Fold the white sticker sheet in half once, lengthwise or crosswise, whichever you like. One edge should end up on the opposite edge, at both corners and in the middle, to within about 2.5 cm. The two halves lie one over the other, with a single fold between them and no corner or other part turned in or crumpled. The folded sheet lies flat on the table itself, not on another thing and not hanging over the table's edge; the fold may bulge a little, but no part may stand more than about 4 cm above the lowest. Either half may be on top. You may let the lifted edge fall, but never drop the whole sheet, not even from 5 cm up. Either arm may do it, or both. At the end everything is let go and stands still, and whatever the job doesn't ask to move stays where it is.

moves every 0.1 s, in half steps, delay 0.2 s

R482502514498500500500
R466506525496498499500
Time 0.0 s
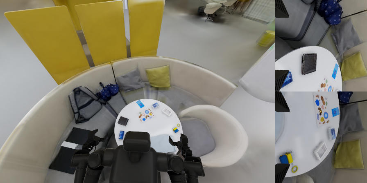C550 R587774342485559579598496521108e574724208 L415778353526558577595501467108e412734220

R427506554493494497491e583540554
R402510571489494498491e603582601
R377508585485490497478
R377504595487490497482
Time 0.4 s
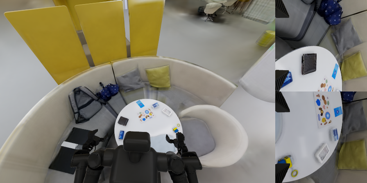C550 R579777348487565575598497520105e581731217 L415778353526558577595501467108e412734220

R371498608489488494471e495654781
R367504615485488495479e502592787
R361516617478486492471e522534783
R348524623471484490479e525494789
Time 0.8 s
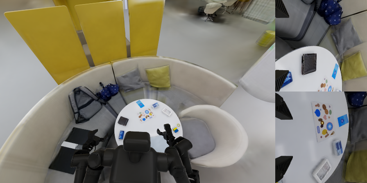C550 R559782361486573567597498522078e588756251 L415778353526558577595501467108e412734220

R342536624464482485475e504468789
R347550621461484481483e472450771
R364560612465486481486e439442727
R376558601470488484492e414442679
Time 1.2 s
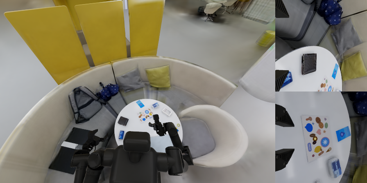C550 R535787379482582554596502529048e588758289 L415778353526558577595501467108e412734220

R398558580478492490500
R414560569482494493500
R438562547487496497500e447460562
R452554534494498499500e470466543
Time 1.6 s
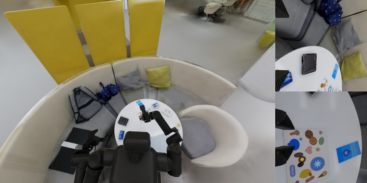C550 R514798396487592538594500535038e575750321 L415778353526558577595501467108e412734220

R482544524
R488534511
R493516504
R496506501
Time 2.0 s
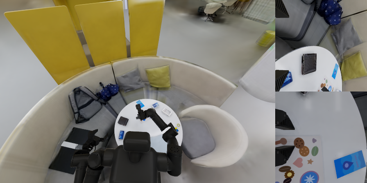C550 R504810404487594532593501536038e566744330 L415778353526558577595501467108e412734220

hold
hold
hold
hold
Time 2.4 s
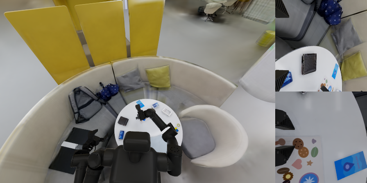C550 R504811404487594532593500536038e566744330 L415778353526558577595501467108e412734220

R498506502
R497512505
R497518505500498498500
R498520502
R500518502
R500516500e509492504
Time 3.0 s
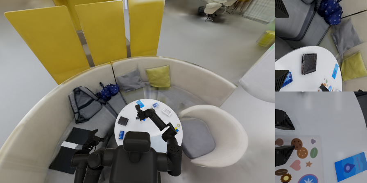C550 R503814405487594532593500537038e565743331 L415778353526558577595501467108e412734220

R500512500e511490506
R506508501
R504504501500500498462
R502502500500500500462
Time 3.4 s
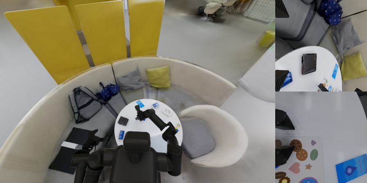C550 R503817405487594532593500537038e566742331 L415778353526558577595501467108e412734220

R502500500500500500472
R500500498500500500491
R502500498500500500492
R502500498500500500492
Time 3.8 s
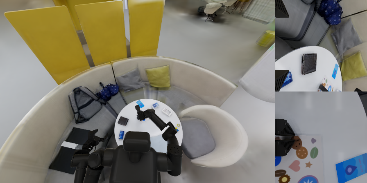C550 R503817405488594532593500537008e566742332 L415778353526558577595501467108e412734220

hold
R500486502
R502470502
R503454505
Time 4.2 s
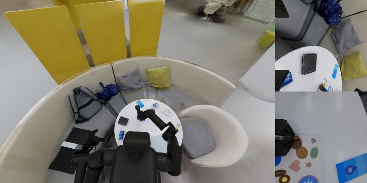C550 R503817405488594532593500537008e566742331 L415778353526558577595501467108e412734220

R507446507
R506464507
R501486506
hold
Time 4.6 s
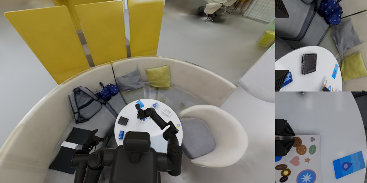C550 R504809405488594531593500537008e567741332 L415778353526558577595501467108e412734220

hold
hold
hold
hold
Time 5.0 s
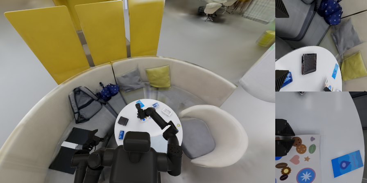C550 R504808405488594531593500537008e567740333 L415778353526558577595501467108e412734220

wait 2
R505484503
R509468506
R528438517504500499492
R546418525503498495492
R572418540506494491492e543442528
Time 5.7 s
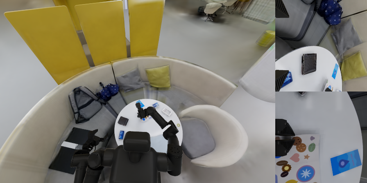C550 R506804406488594531593499538008e568739334 L415778353526558577595501467108e412734220

R588426549508492488492e549430529
R611462555509492482492
R611490555508490480492
R606534548506492480492
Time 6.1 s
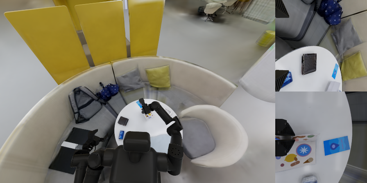C550 R517791411492594534591493541008e575730338 L415778353526558577595501467108e412734220

R595560544507492482492e536474497
R573580528503492487492e527488494
R562584522503494487492
R537578511500498492492
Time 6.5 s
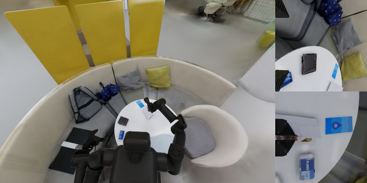C550 R539797423501592539586479547008e582724338 L415778353526558577595501467108e412734220

R522572499
R510552498
R504538497
R500520498
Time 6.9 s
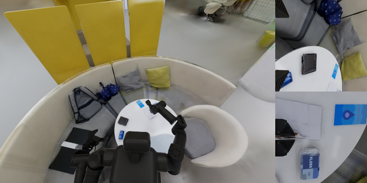C550 R546811426505591540584474548008e582725337 L415778353526558577595501467108e412734220

R500510498
R500504498
hold
hold
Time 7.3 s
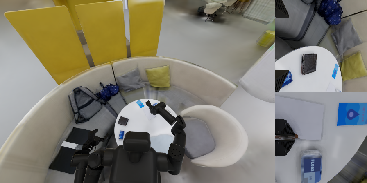C550 R546814425505592540584474548008e582726337 L415778353526558577595501467108e412734220

hold
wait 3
R500500500502498500519
R500498500502498500519
R502484498500500500525
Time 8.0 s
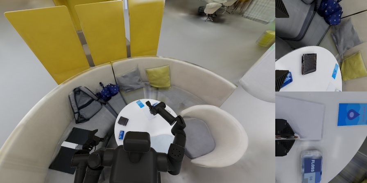C550 R546814425505592540584474549009e582726337 L415778353526558577595501467108e412734220

R500470500500500500515
R507434493502500500536
R512410481502500500530
R523404465502500500535
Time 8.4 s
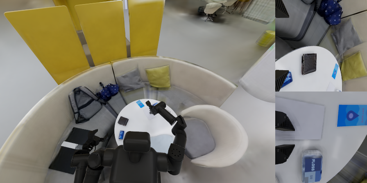C550 R546811424505592539583475549036e584725336 L415778353526558577595501467108e412734220

R530410447502500502521
R529440451502500502512
R523464465
R508486480e525482491
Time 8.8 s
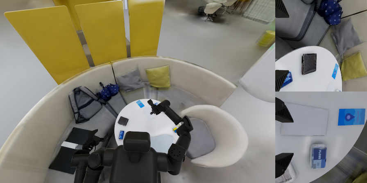C550 R551794415505592540584475549072e592722333 L415778353526558577595501467108e412734220

R505494495e514482497
R504496501
hold
hold
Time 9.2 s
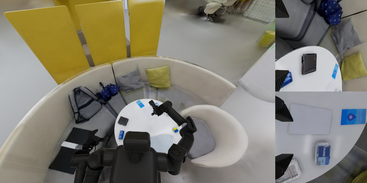C550 R553791412505592540584475548074e597721330 L415778353526558577595501467108e412734220

hold
hold
hold
hold
hold
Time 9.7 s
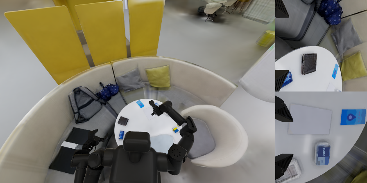C550 R553791412505592540584475549074e597720330 L415778353526558577595501467108e412734220

hold
hold
hold
hold
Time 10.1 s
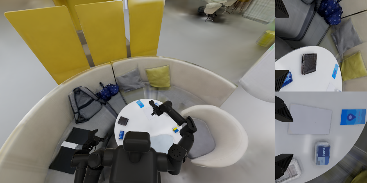C550 R553791412505592540584474549074e597720330 L415778353526558577595501467108e412734220

hold
hold
hold
hold
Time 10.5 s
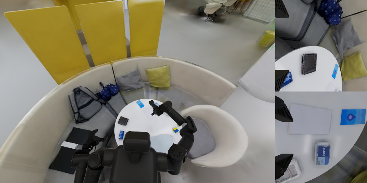C550 R553791412505592540584474549074e597720330 L415778353526558577595501467108e412734220

hold
hold
hold
hold
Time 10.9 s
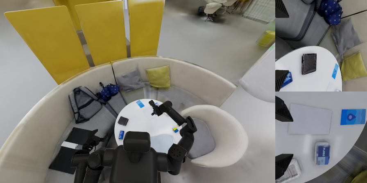C550 R553791412505592540584474549074e597720330 L415778353526558577595501467108e412734220

done
